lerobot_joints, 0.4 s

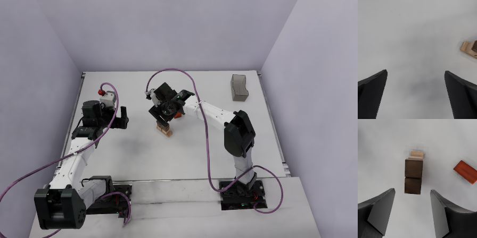R joints 48 115 99 -44 -3 -3, 317 50 132, 30 41 -86, 78 -62 -3, 55. L joints -1 59 41 -18 13 4, 310 263 168, 78 -25 -57, -25 -96 8, 91. Camera -166 18 952, 51 -4 -86, -4 -100 3
{"right_j1.pos": 47.6, "right_j2.pos": 115.1, "right_j3.pos": 99.3, "right_j4.pos": -44.1, "right_j5.pos": -3.1, "right_j6.pos": -2.6, "right_grip.pos": 60, "left_j1.pos": -1.4, "left_j2.pos": 59.4, "left_j3.pos": 41.3, "left_j4.pos": -17.8, "left_j5.pos": 13.4, "left_j6.pos": 3.6, "left_grip.pos": 100}

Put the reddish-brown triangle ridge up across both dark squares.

{"right_j1.pos": 35.0, "right_j2.pos": 109.3, "right_j3.pos": 90.5, "right_j4.pos": -32.5, "right_j5.pos": -26.8, "right_j6.pos": -21.1, "right_grip.pos": 61, "left_j1.pos": -1.4, "left_j2.pos": 59.4, "left_j3.pos": 41.3, "left_j4.pos": -17.8, "left_j5.pos": 13.4, "left_j6.pos": 3.6, "left_grip.pos": 100}
